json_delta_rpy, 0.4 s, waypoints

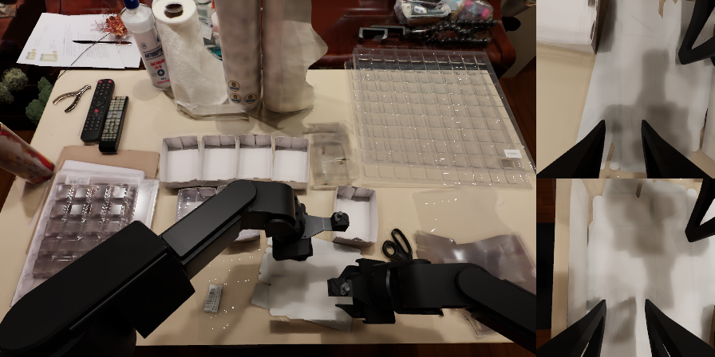R 369 -68 33, 3 50 -87, 100 -2 2, 38. L 454 7 38, -18 -31 -93, -98 1 19, 36. Camera 319 79 635, 45 -1 -90, -1 -100 1

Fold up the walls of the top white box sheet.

{"right": {"position": {"x": -5.1, "y": 3.7, "z": -16.8}, "rotation": {"roll": -0.4, "pitch": 0.9, "yaw": 0.1}, "grip": 0.40}, "left": {"position": {"x": -9.9, "y": -5.5, "z": -17.3}, "rotation": {"roll": -0.1, "pitch": 1.1, "yaw": -0.2}, "grip": 0.37}}
